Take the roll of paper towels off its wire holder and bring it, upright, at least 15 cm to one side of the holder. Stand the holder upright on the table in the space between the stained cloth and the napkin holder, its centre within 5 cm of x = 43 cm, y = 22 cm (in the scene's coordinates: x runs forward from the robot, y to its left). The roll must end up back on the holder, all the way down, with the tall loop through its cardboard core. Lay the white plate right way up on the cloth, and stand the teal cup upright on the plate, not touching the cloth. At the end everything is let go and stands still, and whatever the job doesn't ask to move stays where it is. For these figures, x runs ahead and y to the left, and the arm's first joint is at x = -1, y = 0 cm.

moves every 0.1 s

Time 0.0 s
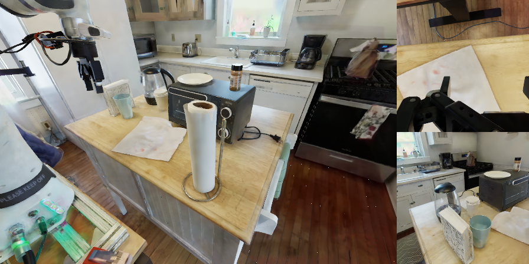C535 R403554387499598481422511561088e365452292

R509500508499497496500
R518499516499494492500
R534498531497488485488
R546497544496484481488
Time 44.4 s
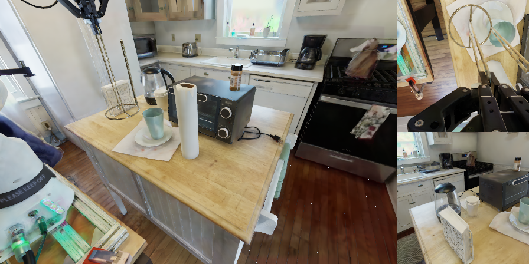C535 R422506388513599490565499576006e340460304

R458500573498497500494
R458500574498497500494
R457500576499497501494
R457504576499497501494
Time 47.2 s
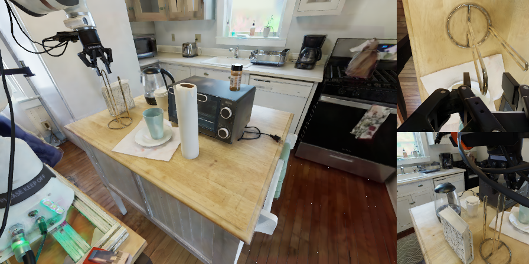C535 R389548436515598491554500584044e364450327

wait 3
R498487501
R497475502
R511463491500500500505
R527455479500500500505
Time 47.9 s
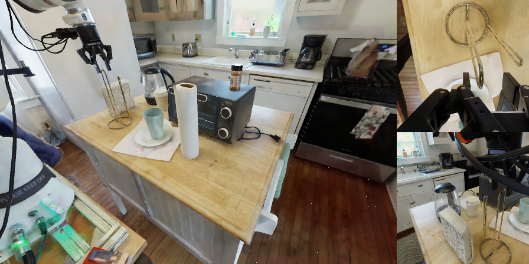C535 R391544436516598491555499584047e363451326

R546460464500499501511
R555468454500498501507
R560477447500498502513
R560483444500497502507
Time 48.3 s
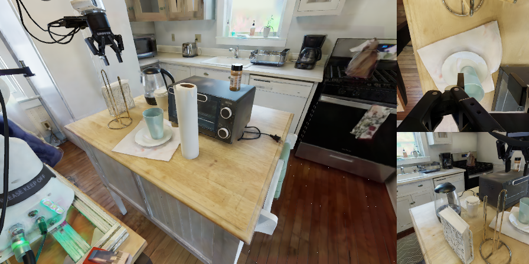C535 R411535426516598490556499583060e359451321

R559485443500497502513
R558485444501497502507
R558485445501497502512
R561485445501496501506
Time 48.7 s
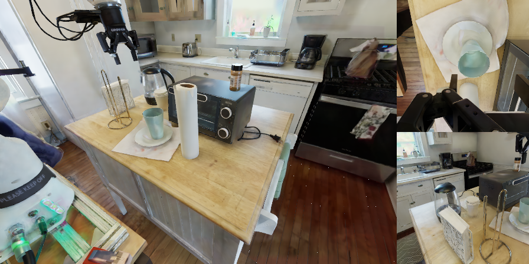C535 R432532410514598489556501583074e357451318

R564487446501496500510
R566488447501496500505
R567490449501496500508
R567491450501496500500
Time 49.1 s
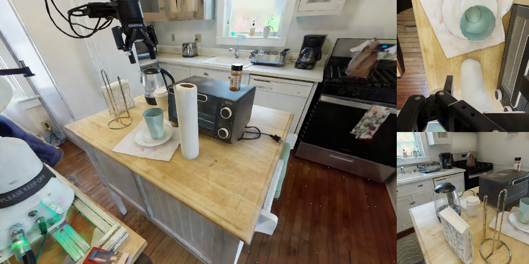C535 R454529395515598489556501583084e359451317

R568494452501496500506
R568496453501496501500
R565498457501496501500
R561497462502496501500
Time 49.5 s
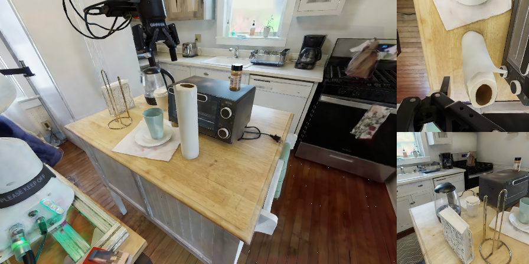C535 R474530379515598489557501582088e366449318

R549496473502496501500
R538495481501496501500
R523494491501496501500
R512493498501496501500
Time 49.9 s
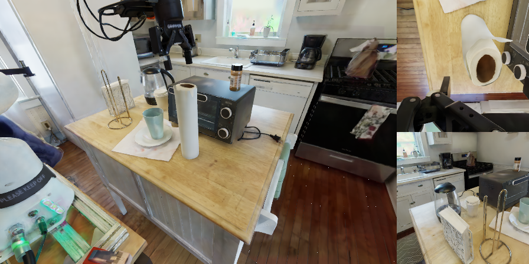C535 R485530373514598489557501582088e372448319

R506493501501496500500
R504492501501496500500
R503493500501496500500
R503493500501496500500
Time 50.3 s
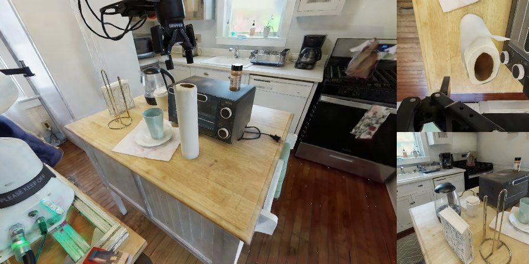C535 R486530373515598490555500583088e373448319

R502494500501497500500
R501496500
R499498501
R498500501
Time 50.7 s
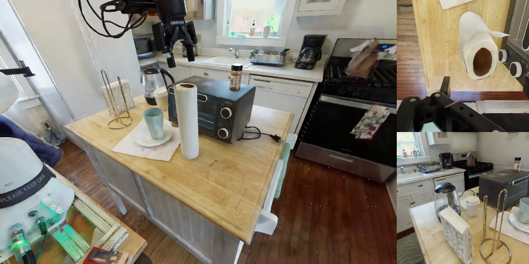C535 R487528373515598490554500584088e373448319

R497500502
R497500501
R498501501
hold
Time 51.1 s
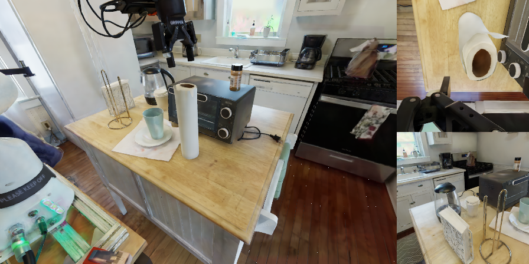C535 R486528373515598491553500585088e373448319

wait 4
R499512501500502501500
R500524501500504501500
R502539501500505501500
R505551502500506499500
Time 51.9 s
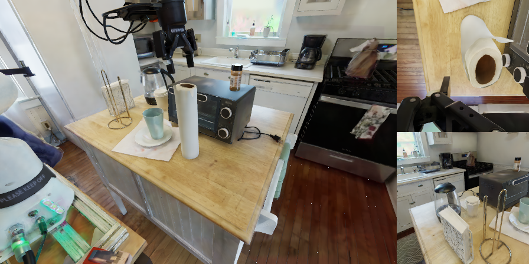C535 R486535373513599490555501584088e375448319

R507550502500505498500
R507546501500504498500
R507536499499503497500
R508529499499502497500
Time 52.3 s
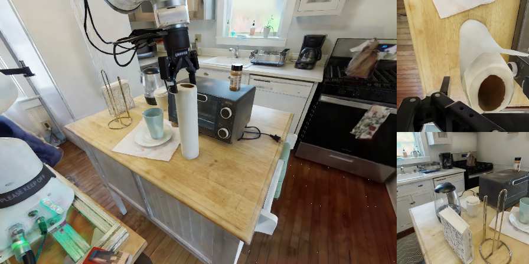C535 R487548373511599491557501582088e380448320

R507518499499501496500
R506509499499501496500
R505503499499501496460
R505501499499502496460
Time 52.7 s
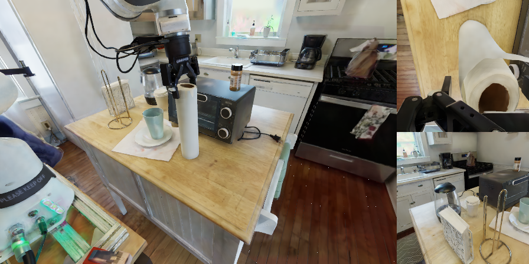C535 R487551373511599491557501582080e382448321

R505500498499502496460
R505501498498502497460
R503501498499501497460
R502501499499501498460
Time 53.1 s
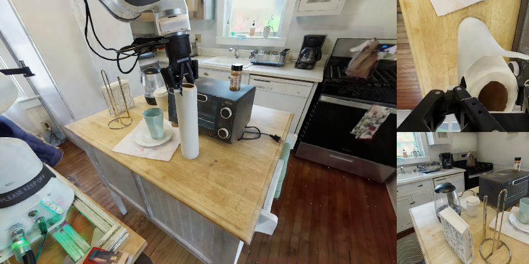C535 R488551373513599490558500582053e382448321

R502501499499500499460
R501501499500500499460
R501501499500500499460
hold
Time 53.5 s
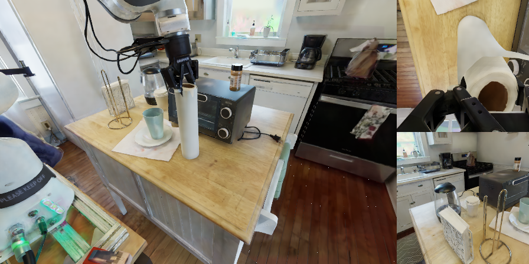C535 R488551373514598490558500581053e382448321

hold
hold
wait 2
R500489500
R500476500
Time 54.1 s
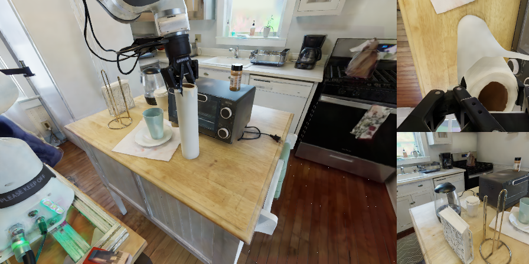C535 R489551373515598490558500581053e381448321

R500453500
R499431500
R493413502
R488404504500499503490
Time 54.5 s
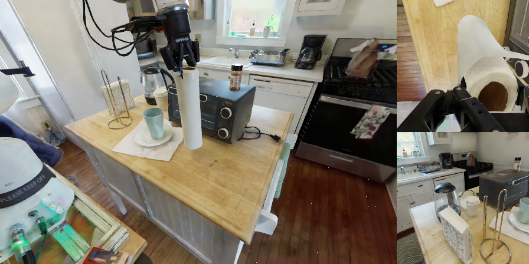C535 R490535373518598488560499580053e376448320

R479404511501498504490
R471407516502497505490
R460415525502497506490
R451421531502496506490
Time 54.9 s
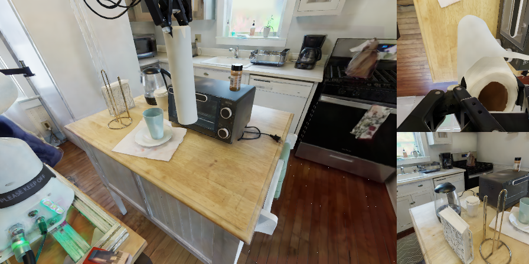C535 R484509376518598488560498580053e370448319

R442430537502497506490
R435437541501498505490
R429446543501499505490
R426452545501499505490
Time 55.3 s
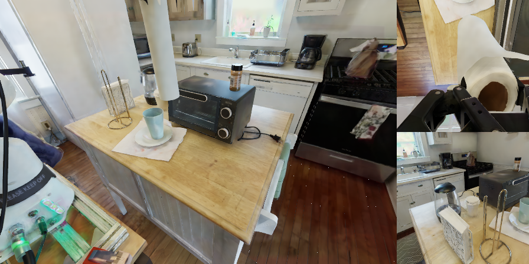C535 R467492387518598489559498581053e366449318

R424456544501499505490
R423458544501499505490
R423459544501499505490
R422460544501499505490
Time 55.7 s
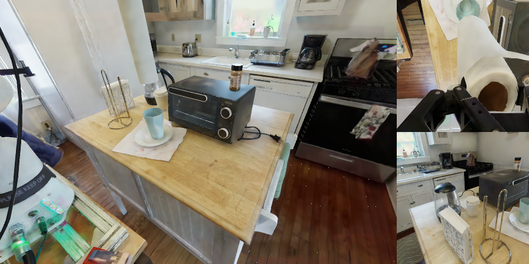C535 R446482401519598489558498581053e363450319

R421464544501499506490
R421468545501499506490
R420475546501499507490
R420479546501499507490
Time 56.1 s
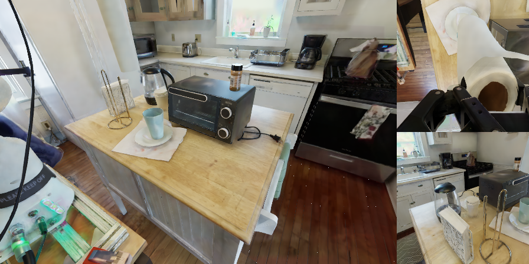C535 R424476414520597490559496581053e364450321

R420485546500499507490
R419489545500499507490
R424494541499499507490
R430497537499499507490
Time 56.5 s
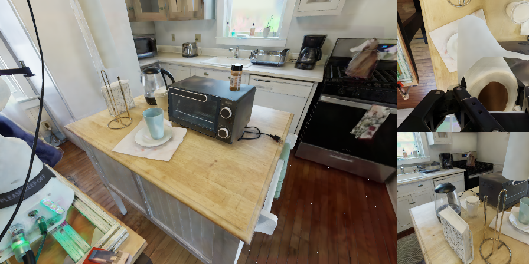C535 R401476429520598492559495581053e368449326

R445497528498499507490
R457496520498499507490
R474493509498499507490
R485492502498499507490
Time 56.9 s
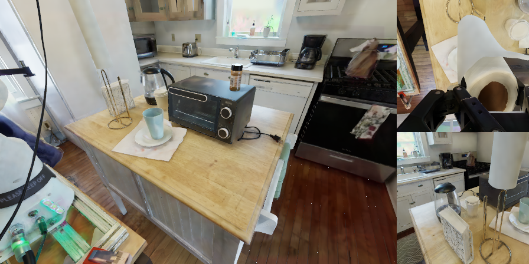C535 R390478436518598492559495581053e375449331

R491490496497499506490
R492490493497499505490
R491490492497498504490
R491490492497498503490
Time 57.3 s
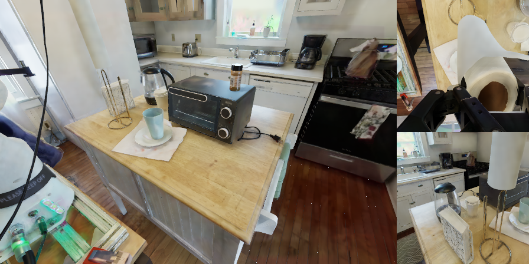C535 R389478437516598491559498581053e378450332

R493491493498499503490
R496494495
R498497497
hold
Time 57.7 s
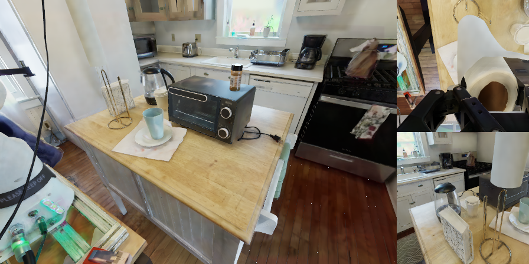C535 R388476435514599490558500581053e379450333

hold
hold
hold
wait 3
R503509500
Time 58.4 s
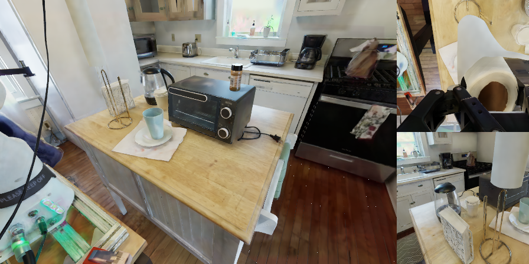C535 R388476435513599490558500581053e379450333

R504517501
R503527501
R503533502
R503536501501498498490
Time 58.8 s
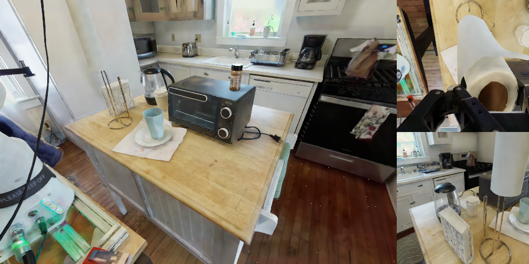C535 R388482436512599489560502580053e377449332

R504536500501497497490
R503544499501497497490
R503553499501497498490
R504565499501497498490
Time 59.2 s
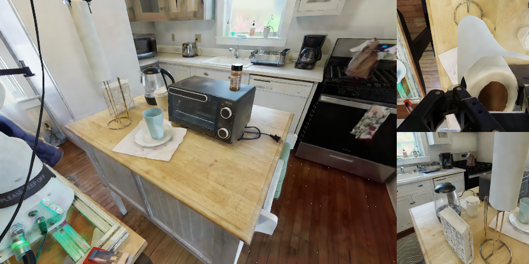C535 R387494436512599489560502580053e372449328

R505574498501498498490
R505580497501498498490
R506582496501498498490
R506581495501498498490
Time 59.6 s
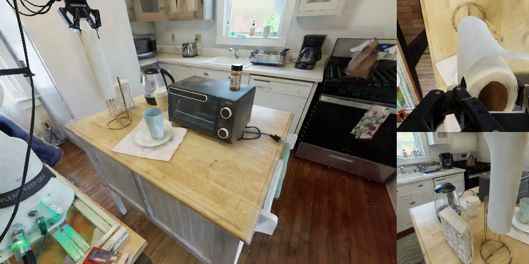C535 R387516437513598488560502580053e368449325

R507580495502498498490
R506575496502498499490
R505570497
R503557498
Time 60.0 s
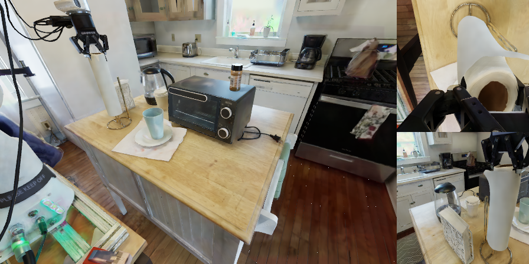C535 R388537435513598489559502581053e368449325

R502546500
R503537501
R504532503
R505523503
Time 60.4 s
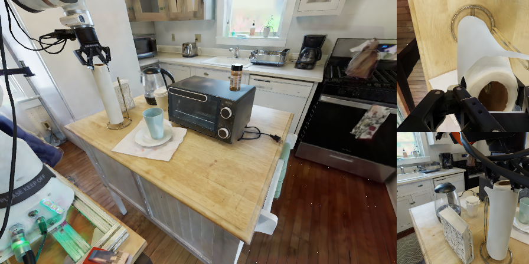C535 R387547435512599489559502581053e369449326

R505516503
R506510503
R506507503
R506506503
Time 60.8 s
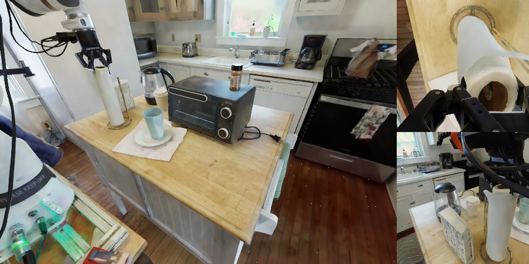C535 R387549435513599489558501581053e370449327

R505505502
R504504501
R503502501
hold
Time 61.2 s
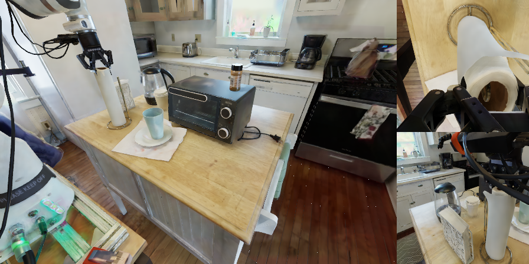C535 R388551435514599490558500581053e370449327

hold
hold
R501500500500500500536
R501500500500500500536
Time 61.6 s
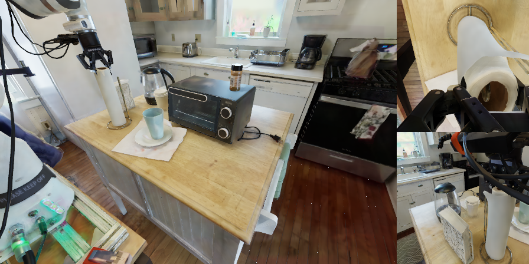C535 R388551436514599490558500581056e370449327

R500500500500500500536
R499500500500500500528
R497490501500500500518
R496480502500500500508
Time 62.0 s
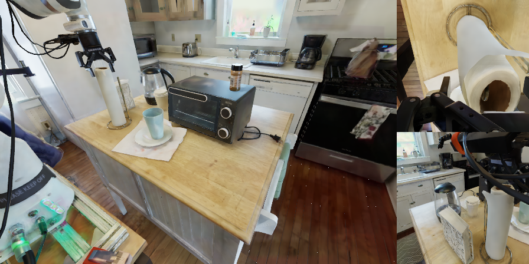C535 R389550436514599491558500581088e369449327

R493463503
R491449502
R490441501
R489438500
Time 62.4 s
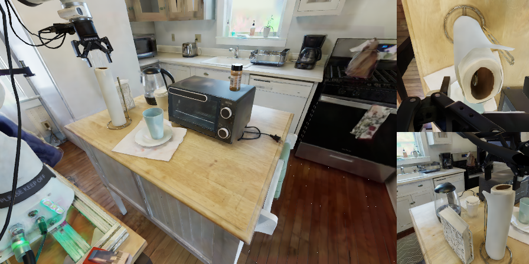C535 R388539439516598491558498581088e368449326

R489448498
R490458497498500503500
R491473495498499503500
R492483494498499503500
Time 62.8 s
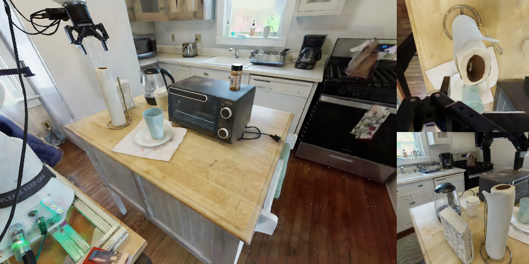C535 R386528440517598492559497581088e367450326

R493490493498499503500
R494493493498499503500
R494493493498499503500
R494493493498499503500
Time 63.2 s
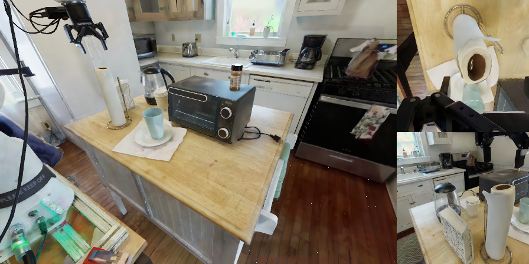C535 R386527439516598491559498581088e367450326

R494493495499499503500
R495495497
R497497498
R499499498
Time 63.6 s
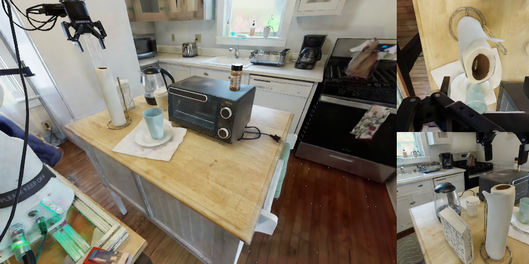C535 R385526438514599490558500581088e367449325

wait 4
R501502499
R501502499
R501502499
hold
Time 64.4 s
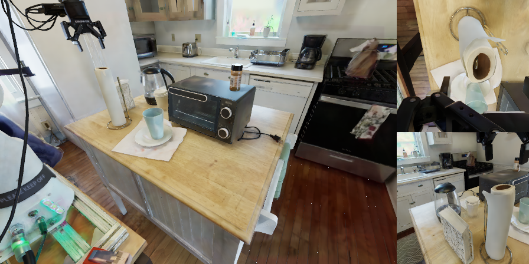C535 R385526438514599490558500581088e367449325

hold
hold
hold
hold
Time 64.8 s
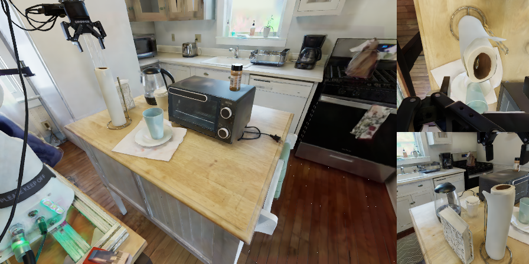C535 R385526438514598490558500581088e367450325

hold
hold
hold
hold
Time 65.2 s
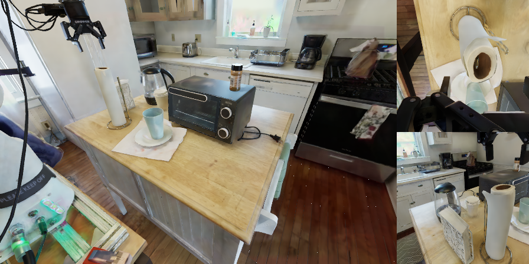C535 R385526438514598490558500581088e367450325

hold
hold
hold
hold
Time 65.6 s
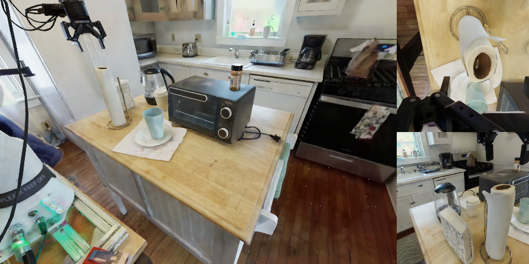C535 R385526438514598490558500581088e367450325

done
